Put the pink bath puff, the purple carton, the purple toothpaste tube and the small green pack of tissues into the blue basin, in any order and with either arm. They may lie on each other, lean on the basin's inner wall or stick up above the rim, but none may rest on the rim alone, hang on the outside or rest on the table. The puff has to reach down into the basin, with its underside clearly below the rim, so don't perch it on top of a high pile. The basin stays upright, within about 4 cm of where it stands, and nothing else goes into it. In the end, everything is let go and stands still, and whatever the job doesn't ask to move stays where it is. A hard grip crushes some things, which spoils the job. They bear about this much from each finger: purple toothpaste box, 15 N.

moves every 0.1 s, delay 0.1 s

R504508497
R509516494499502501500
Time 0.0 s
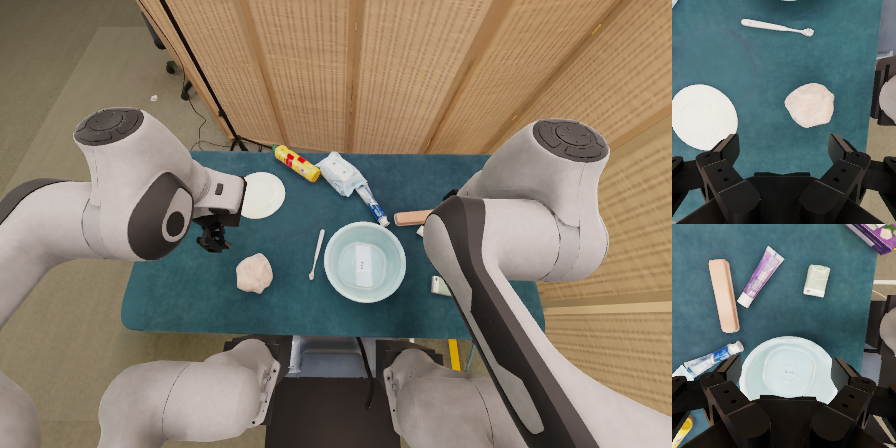C568 R559634294502600502495502400085e551552174 L433635301499600501494501400085e427551182

R515528490499503501500
R521539487498504501500
R525545484498504501500
R527548483498503500500
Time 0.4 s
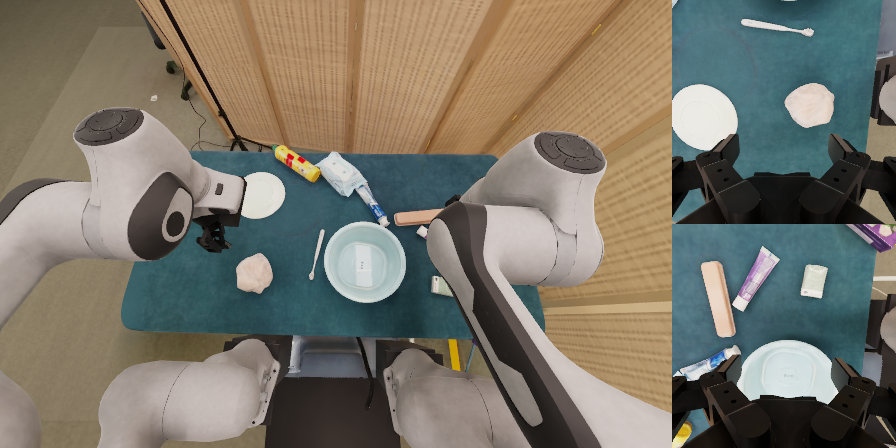C568 R561639292501600501491501400085e551552174 L433635301499600501494501400085e427551182

R527548483498502500500
R527547484498502500500
R526547484497502500500
R526547485497503500500
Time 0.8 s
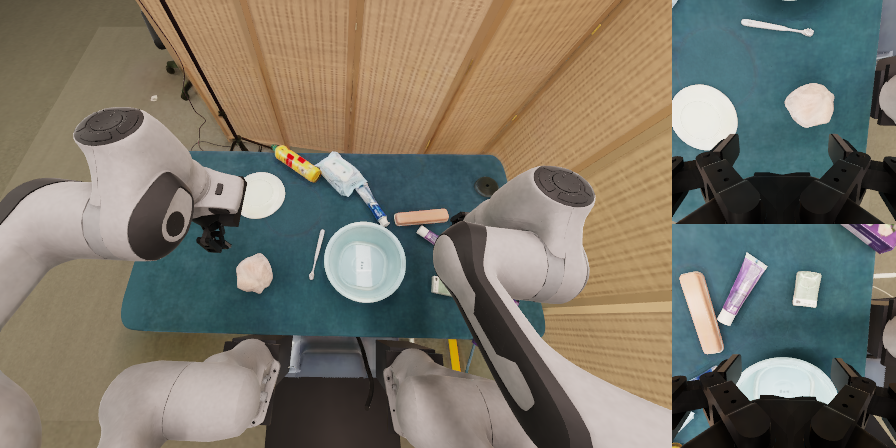C568 R568651288500600500487500401085e550551175 L433635301499600501494501400085e427551182

R527548485497503501500
R527548484496503501500
R527549484496502501500
R526549484496502500500
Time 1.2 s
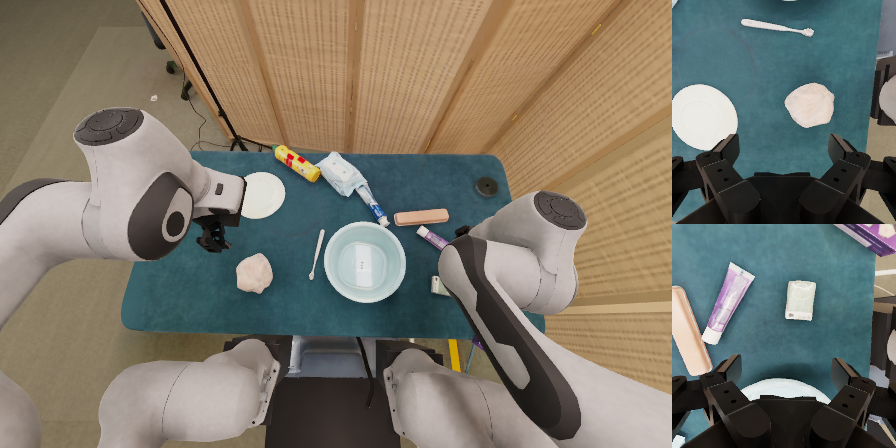C568 R575663284498600499483498401085e550549179 L433635301499600501494501400085e427551182

R524550485496502500500
R522551485496502500500
R519553486496501500500
R517553488497501500500
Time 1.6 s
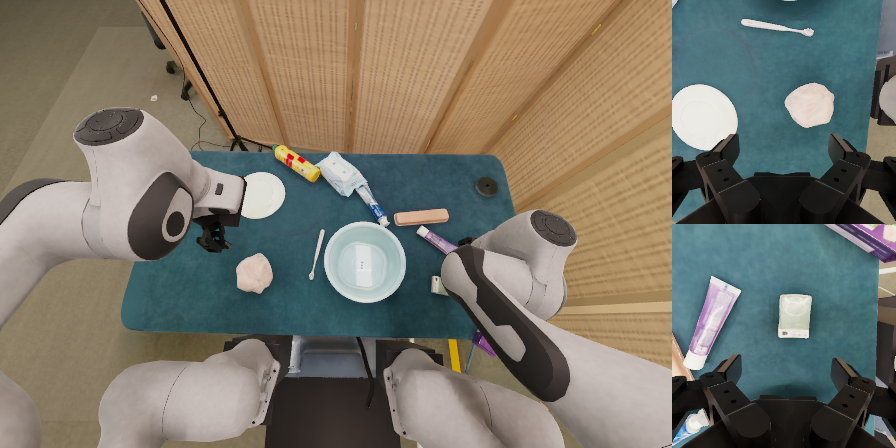C568 R581675280498600497480497402085e552546188 L433635301499600501494501400085e427551182

R513541490497500500500
R510538491497499500500
R509534493497499500500
R508532494
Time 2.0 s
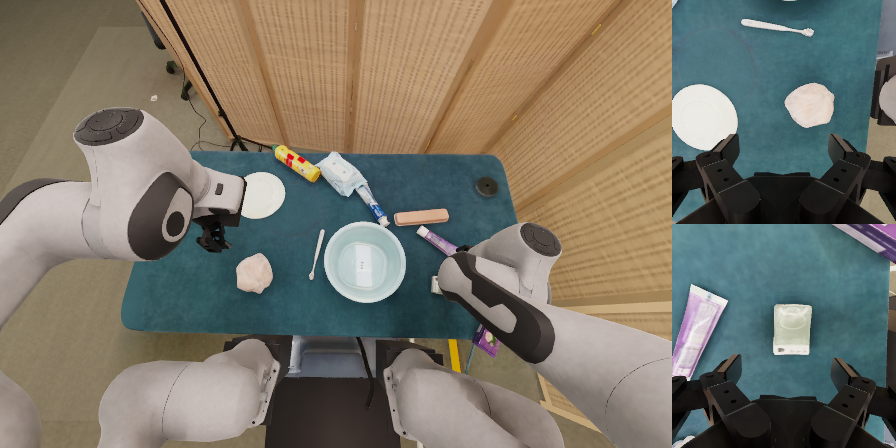C568 R583686278497600496478495403085e555544200 L433635301499600501494501400085e427551182

R506529493
R505526494
R503523494
R502520495
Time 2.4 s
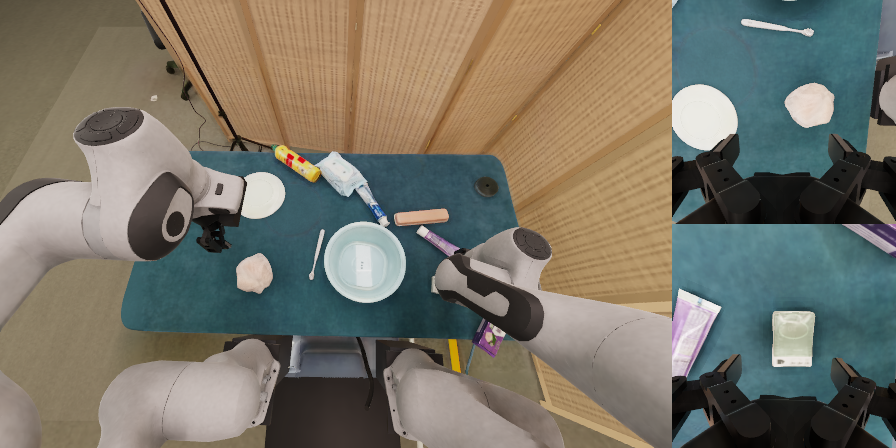C568 R585692278497600495478495403085e558543209 L433635301499600501494501400085e427551182

R501518496
R501517496
R500517497
R500516497
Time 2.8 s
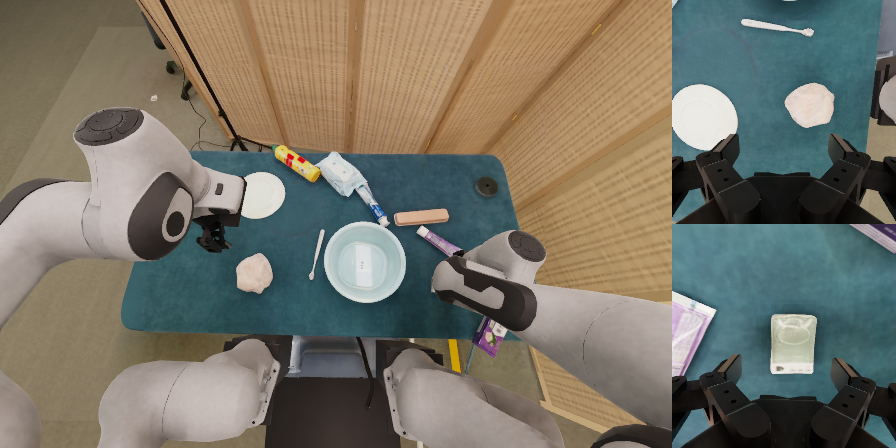C568 R585695278498600495478495403085e559543214 L433635301499600501494501400085e427551182

R499514497
R499511497
R499509498
R499507498
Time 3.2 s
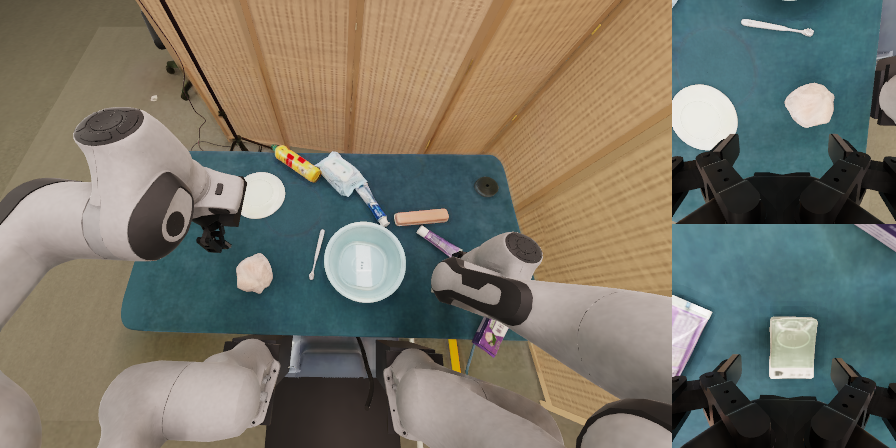C568 R585697277498600495478494403085e560544216 L433635301499600501494501400085e427551182

R499506499
R499506499
R499506499
R499505499
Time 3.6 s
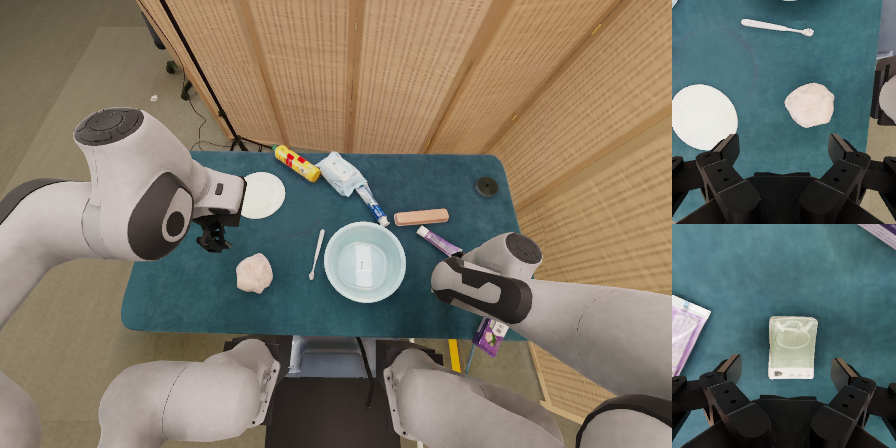C568 R585698277497600495479494402085e560544217 L433635301499600501494501400085e427551182

R500504499
hold
hold
R501498502
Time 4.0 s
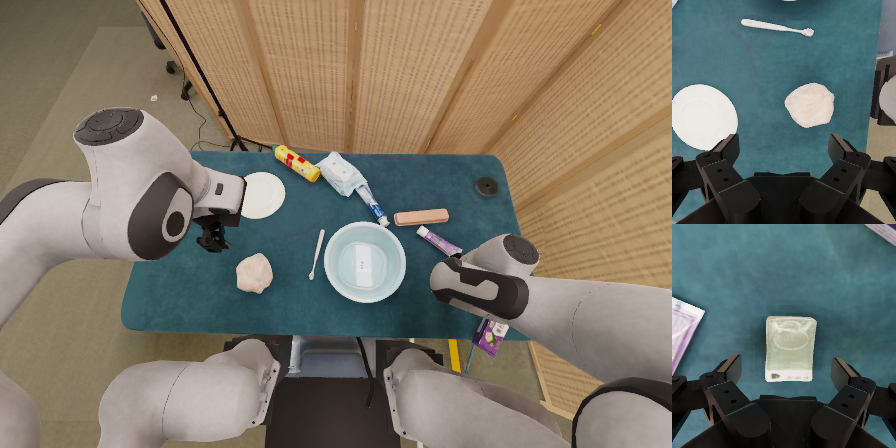C568 R585700276497600494479493402085e561544219 L433635301499600501494501400085e427551182

R501498502
R500498502
hold
hold
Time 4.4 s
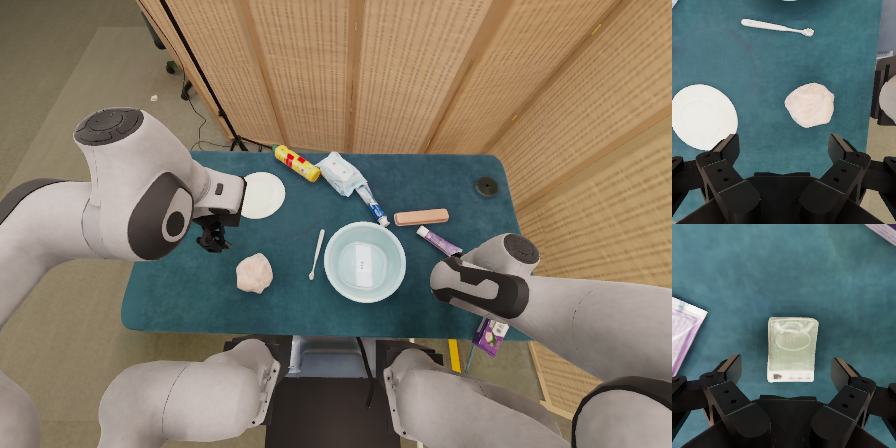C568 R585699277497600494479494402085e561544220 L433635301499600501494501400085e427551182

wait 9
R499505497
R499510496499501500500
R499514495498501501500
R500515495
R501516496
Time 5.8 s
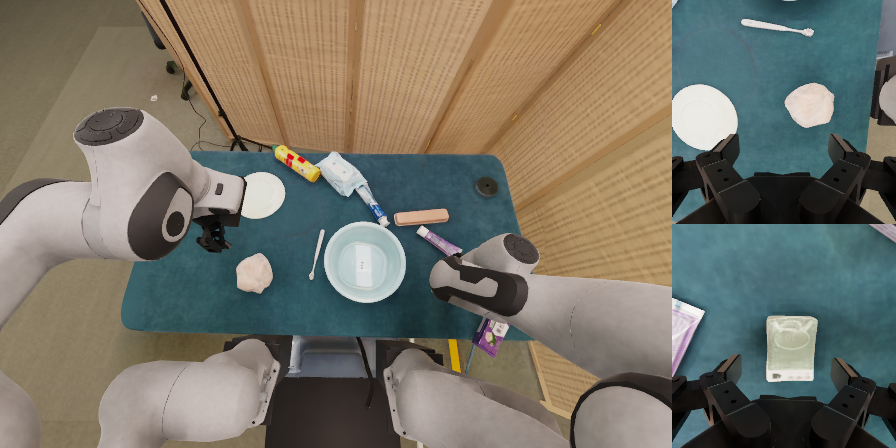C568 R585700276496600493478493403085e561544221 L433635301499600501494501400085e427551182

R503516498
R504516500
R504516501
R504516501
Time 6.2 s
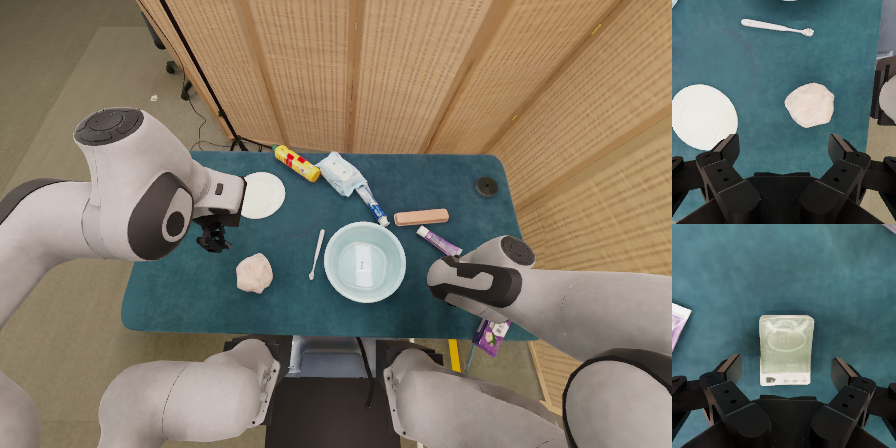C568 R584703275495600492478491403085e562545224 L433635301499600501494501400085e427551182

R504513502
R505511502
R505508503
R504506503
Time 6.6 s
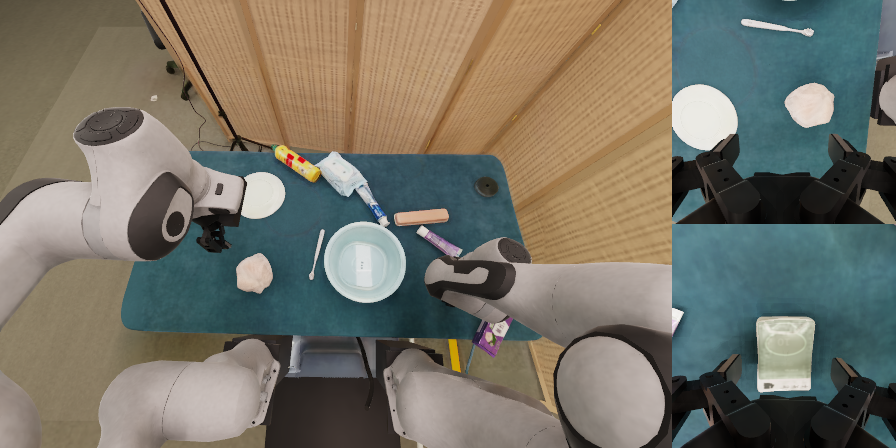C568 R584705275495600492478491403085e562545228 L433635301499600501494501400085e427551182

R504505503
R504505503
R503505502
R502504501
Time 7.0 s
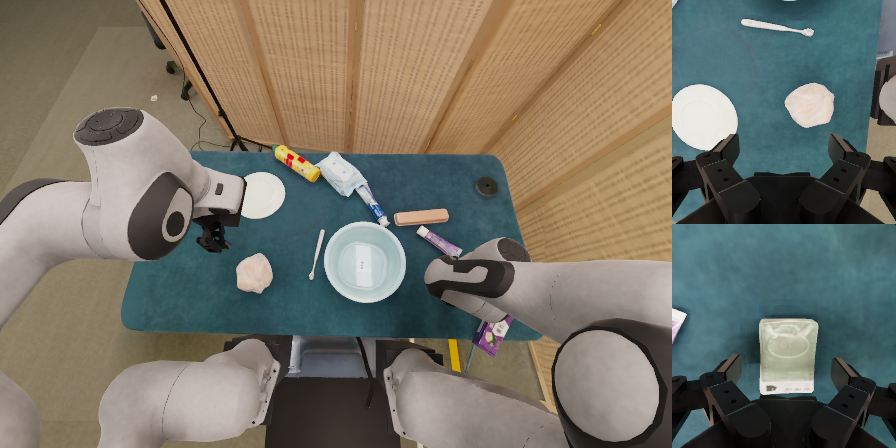C568 R585706275496600493478492403085e562546229 L433635301499600501494501400085e427551182

R501503500
hold
hold
hold
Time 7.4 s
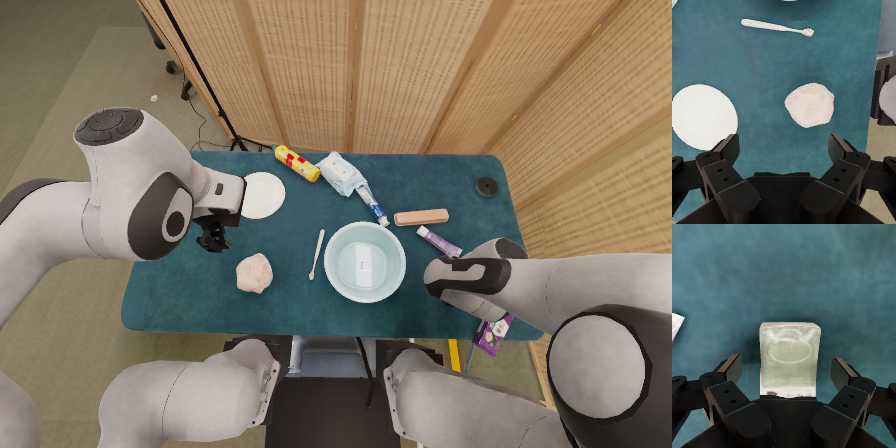C568 R585707275496600492478492403085e563546231 L433635301499600501494501400085e427551182

hold
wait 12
R499498500500500500460
R499498500500500500460
R499499499500500500460
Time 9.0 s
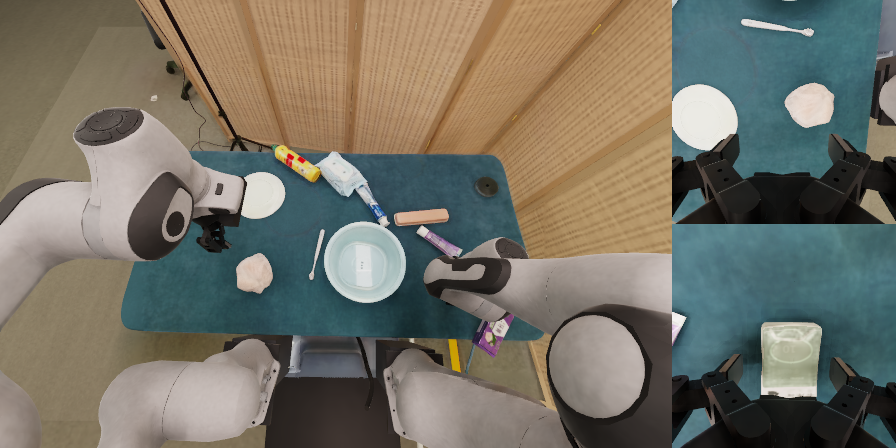C568 R585707276496600492478492403075e563546231 L433635301499600501494501400085e427551182

R499499499500500500460
R499500498500500500460
R499501497499500500460
R499501496499500500460
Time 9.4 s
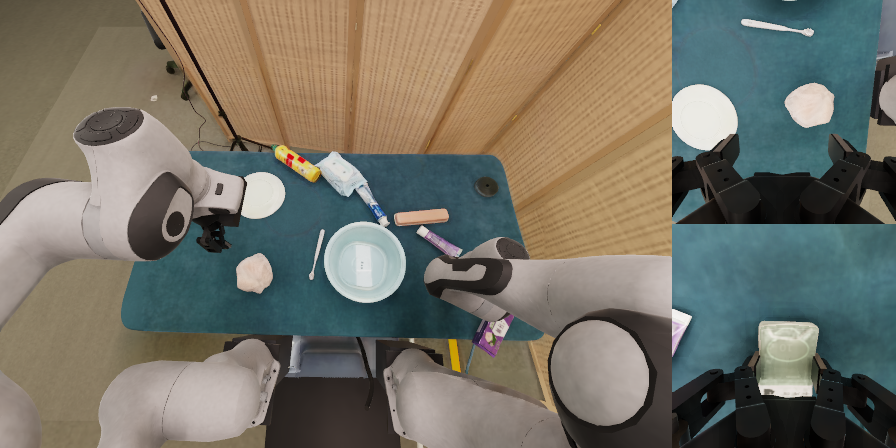C568 R585706276497600493478493403045e563546231 L433635301499600501494501400085e427551182

R499501497499500500460
R499501497
R500501498
hold
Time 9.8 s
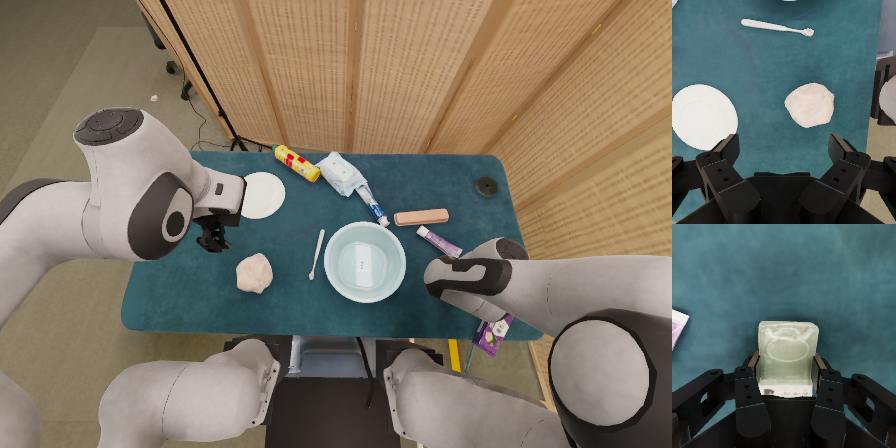C568 R585707276496600493478492403045e563546231 L433635301499600501494501400085e427551182

hold
hold
hold
hold
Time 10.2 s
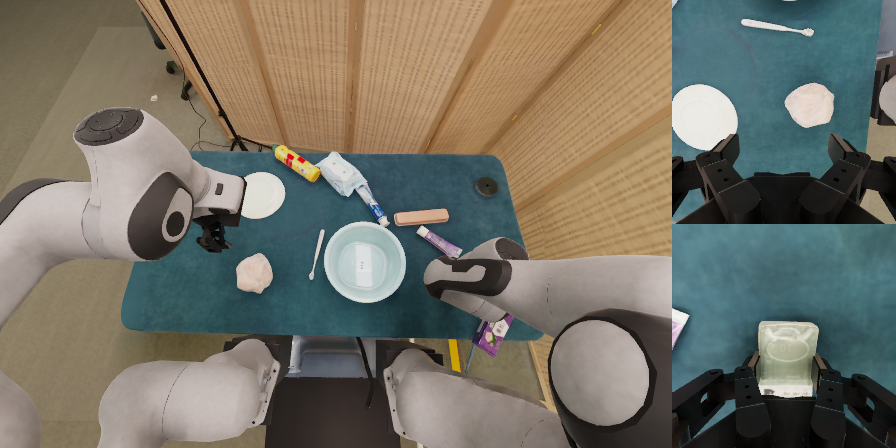C568 R585707276497600493479492403045e563546231 L433635301499600501494501400085e427551182

hold
hold
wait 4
R500489498
R500478498
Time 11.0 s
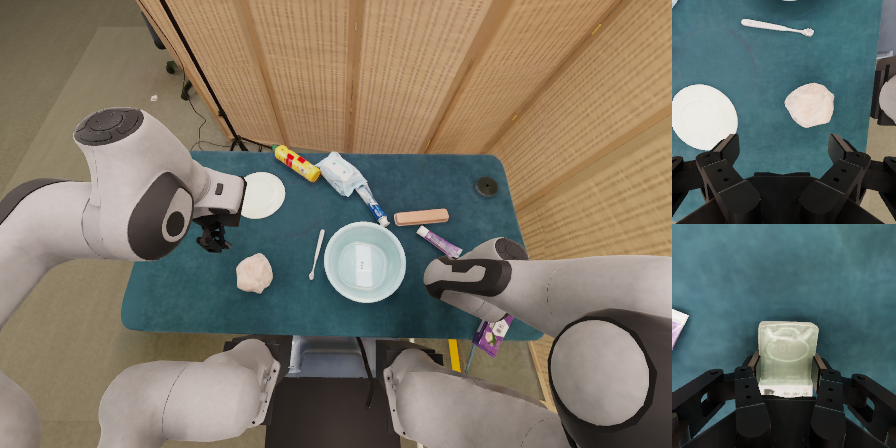C568 R585707276497600493478492403045e562546230 L433635301499600501494501400085e427551182

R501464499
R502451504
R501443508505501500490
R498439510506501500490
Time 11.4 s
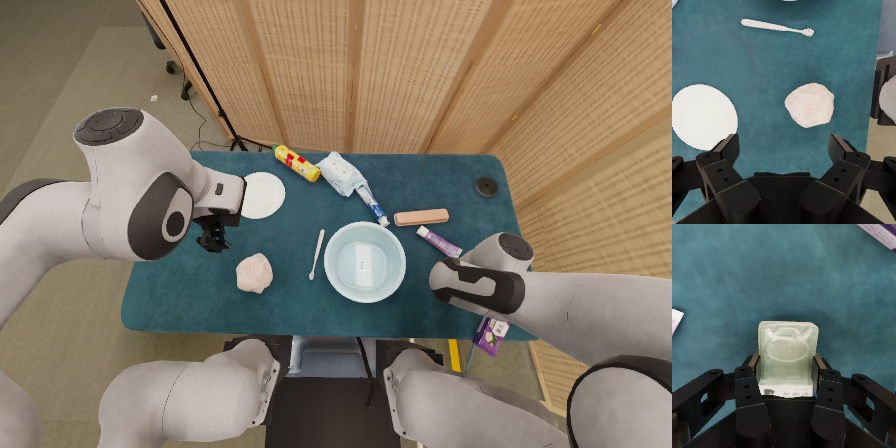C568 R585700273496599488479487403046e561544220 L433635301499600501494501400085e427551182

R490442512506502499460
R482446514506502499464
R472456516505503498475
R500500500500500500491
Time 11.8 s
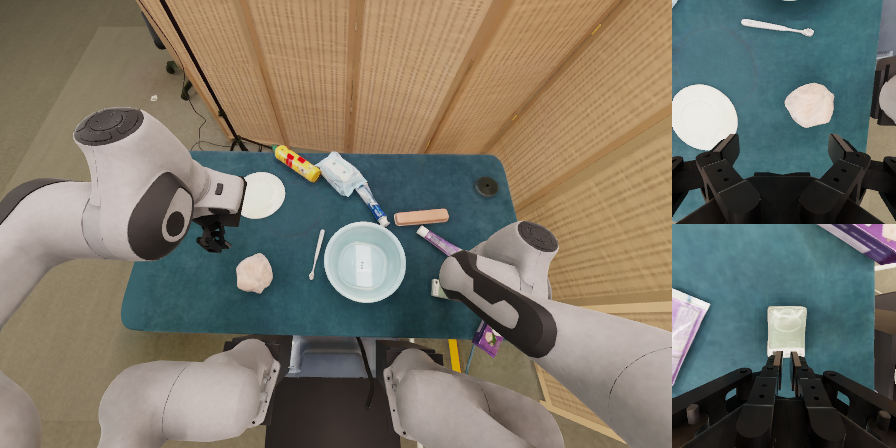C568 R582685275496599490477489403005e556544200 L433635301499600501494501400085e427551182

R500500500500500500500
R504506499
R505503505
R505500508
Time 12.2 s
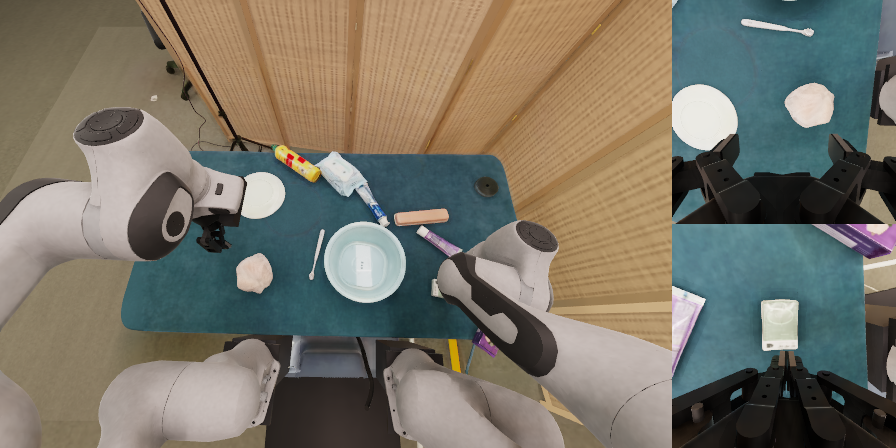C568 R580684273496599489475488404001e554544195 L433635301499600501494501400085e427551182

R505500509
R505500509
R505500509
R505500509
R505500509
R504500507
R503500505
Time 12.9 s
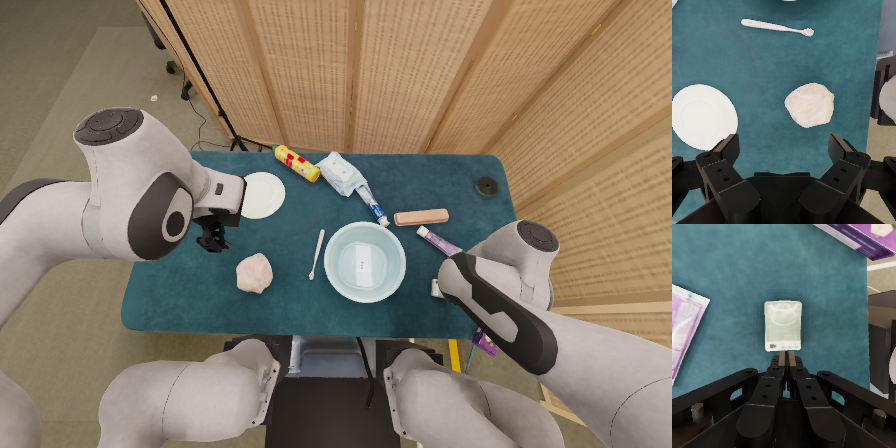C568 R581684275496599490476489404001e555544196 L433635301499600501494501400085e427551182

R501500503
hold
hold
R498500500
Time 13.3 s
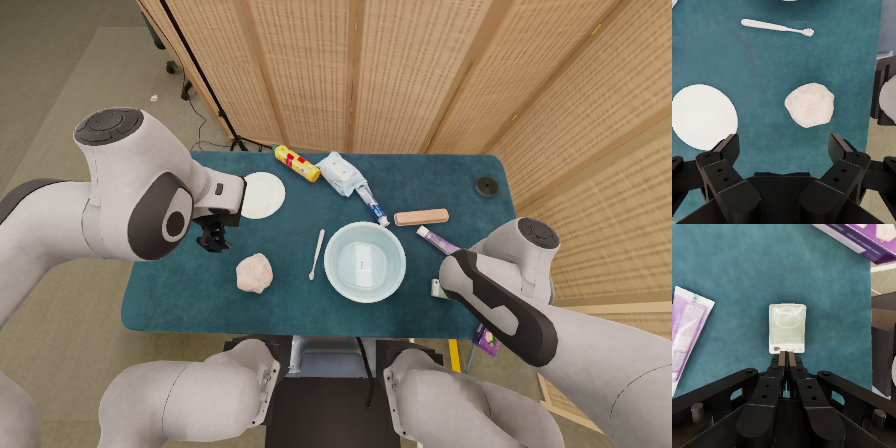C568 R582684276497599489476489403001e555544198 L433635301499600501494501400085e427551182

R498499500
R498499500
R500509498500500501540
R502518497500500501540
R505528495500500502540
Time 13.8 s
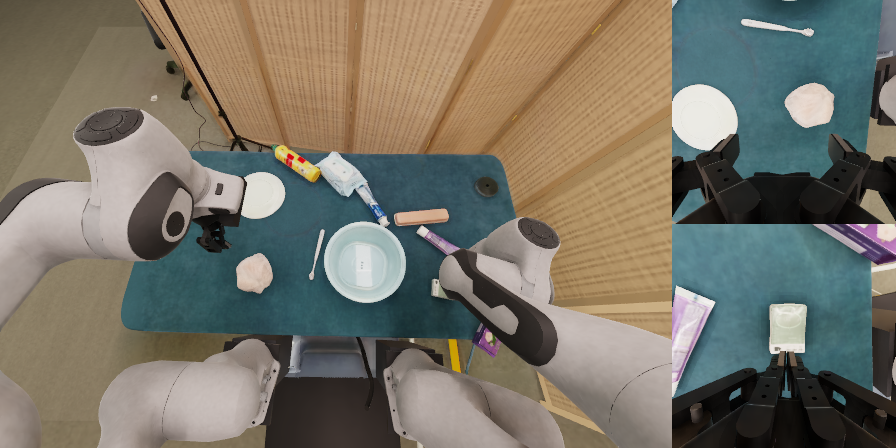C568 R582684276497599490477489403009e555544199 L433635301499600501494501400085e427551182

R506536492499500502540
R506540491499500502540
R505539491499500502540
R503530493499500501531
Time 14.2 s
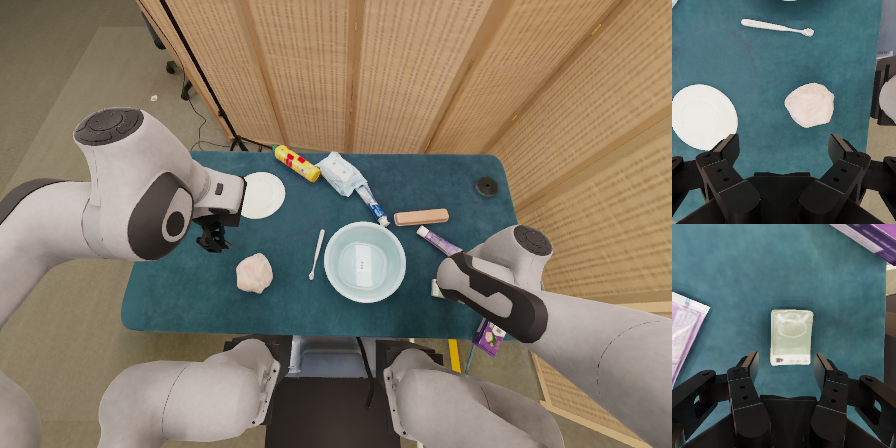C568 R584692275496599491477490403060e558543208 L433635301499600501494501400085e427551182

R501525494499500501518
R499521497499500501506
R499518499
R498514500
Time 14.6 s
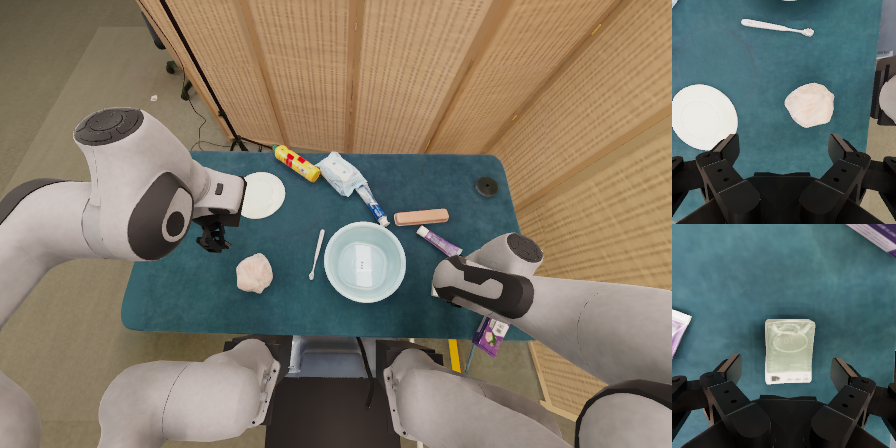C568 R585700274495599490477489403085e561544219 L433635301499600501494501400085e427551182

R498512501
R498511502
R499510502
R499511502
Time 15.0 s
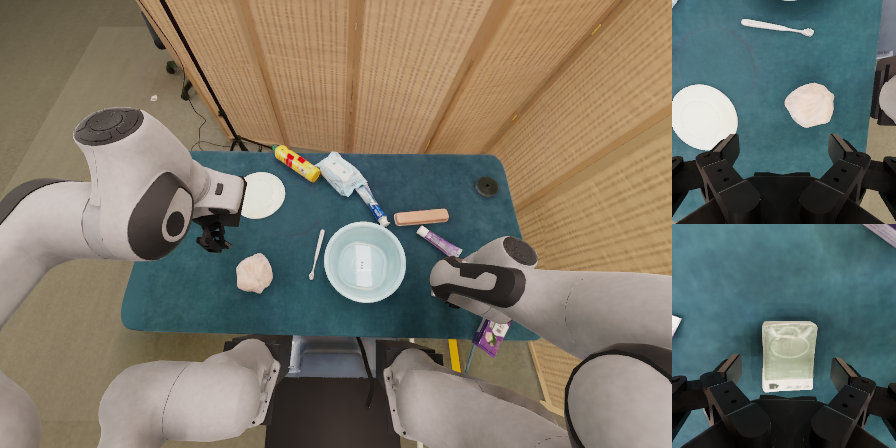C568 R585704273494599490477489403085e562545225 L433635301499600501494501400085e427551182

R499511502
R499510502
R499507503
R499504503
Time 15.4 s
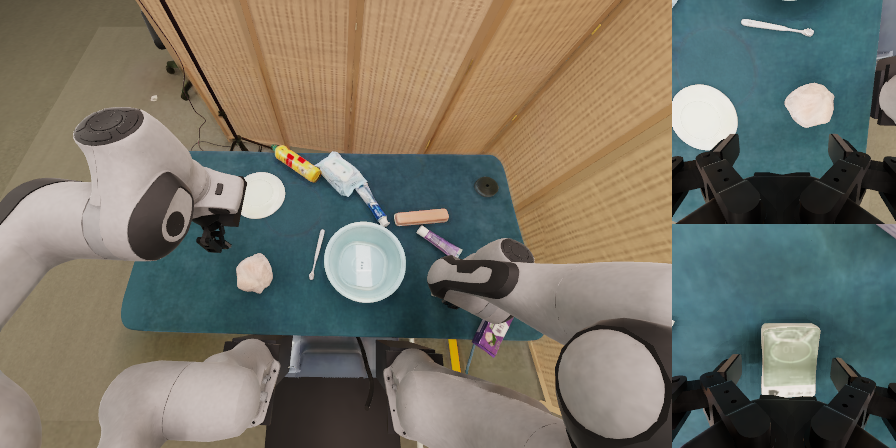C568 R585706273494599490477489403085e563546229 L433635301499600501494501400085e427551182

R499502503
R498501503
R498500503
R498500502
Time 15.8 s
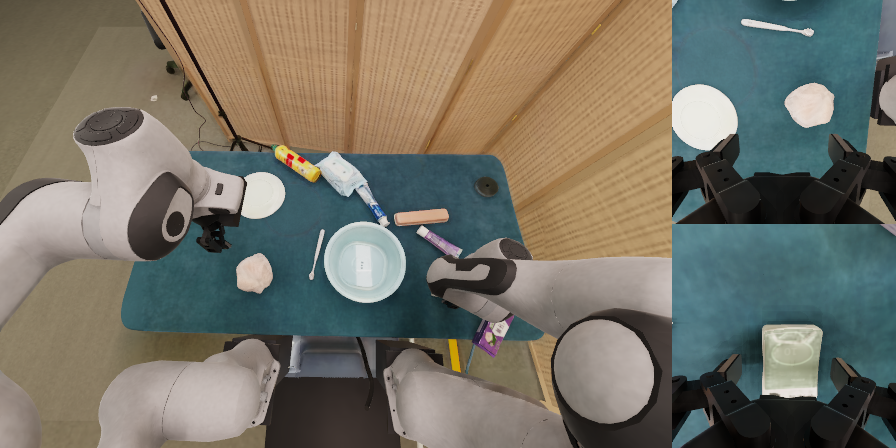C568 R585707273494599489477488403085e563546230 L433635301499600501494501400085e427551182

hold
hold
hold
hold
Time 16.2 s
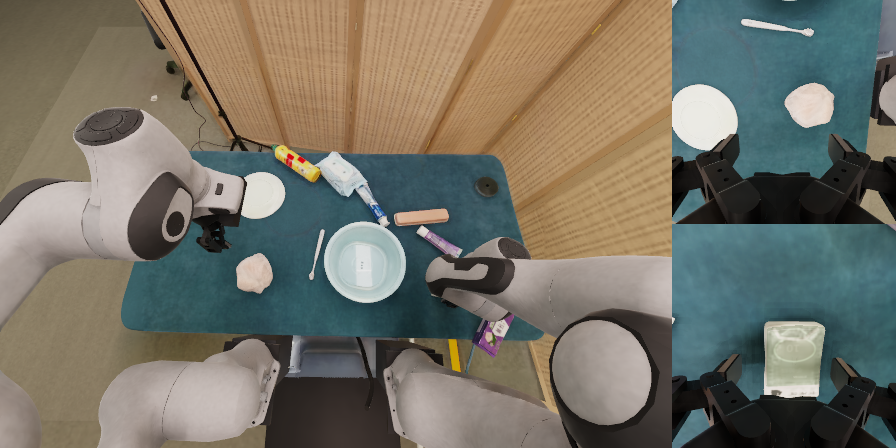C568 R585707274494599490478489403085e563546230 L433635301499600501494501400085e427551182

hold
hold
hold
R500500501500500500460
R500500501500500500460
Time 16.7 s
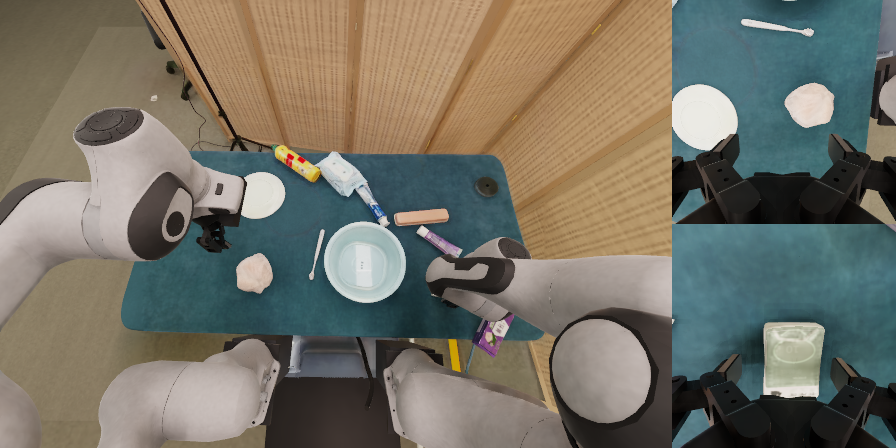C568 R585707274494599489478488403083e563546230 L433635301499600501494501400085e427551182

R500500500500500500460
R500500500500500500460
R500500500500500500460
R500500500500500500460
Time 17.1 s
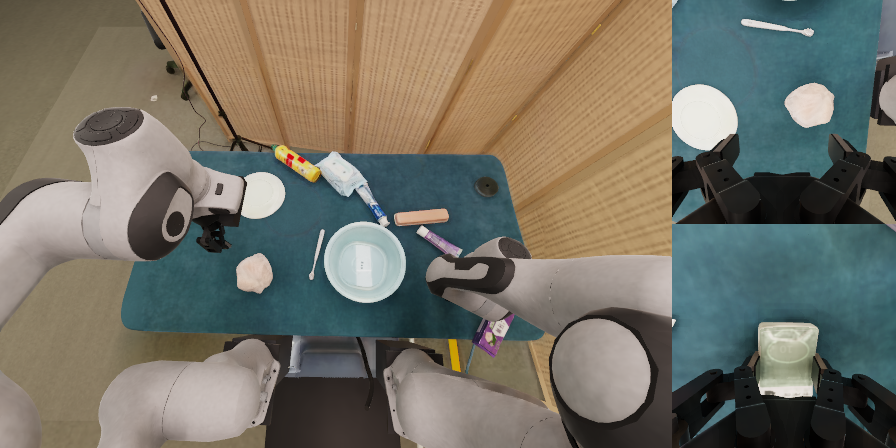C568 R585707274494599490478489403045e563546230 L433635301499600501494501400085e427551182

R500500500500500500460
R500489500500500500460
R500478500
R500463499
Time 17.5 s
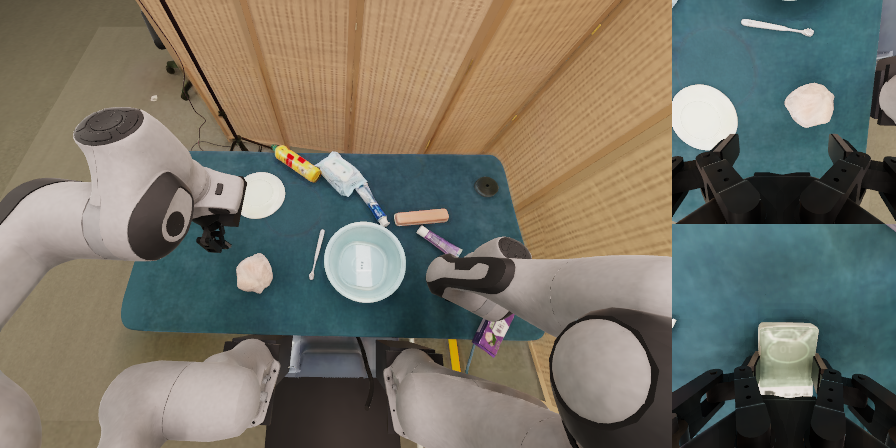C568 R585707274494599489478488403045e563546229 L433635301499600501494501400085e427551182

R499450499
R497441499
R495436499503502500490
R488438499503503499490
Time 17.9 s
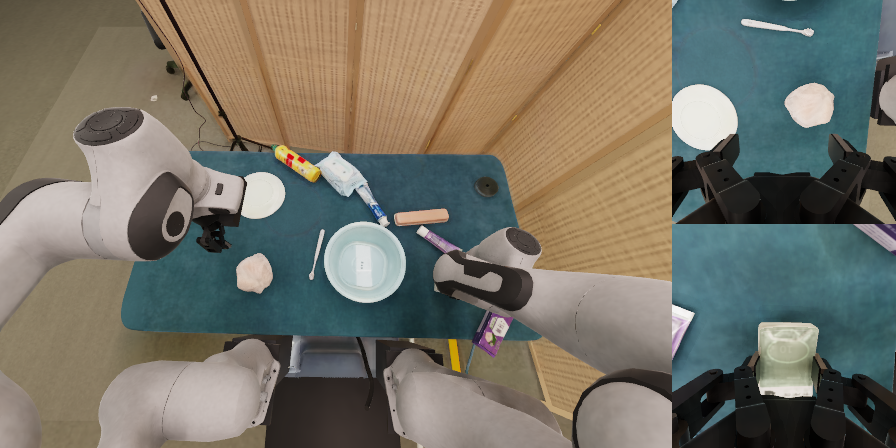C568 R585698275493599488478486403045e561544218 L433635301499600501494501400085e427551182

R482442500503503498490
R473452502502504497490
R467462504502504496490
R460474505502505496490
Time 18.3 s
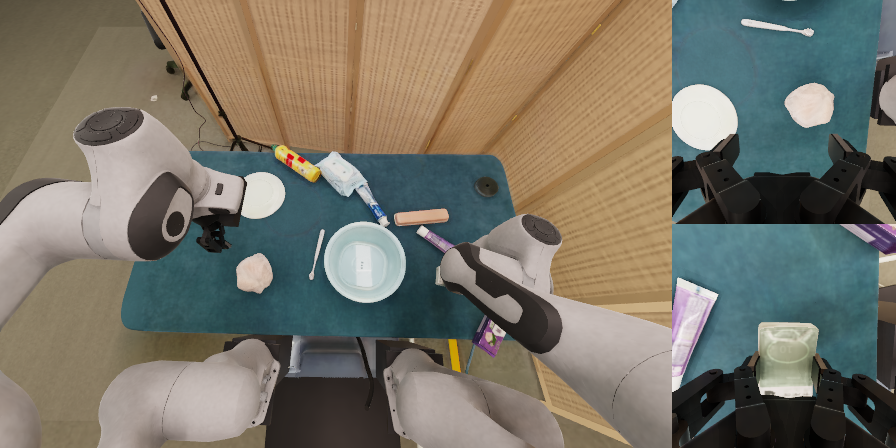C568 R580683279493599490476489404045e557544200 L433635301499600501494501400085e427551182

R454483506502506497490
R451490505501507498490
R451493503501507498490
R453494502502507498490
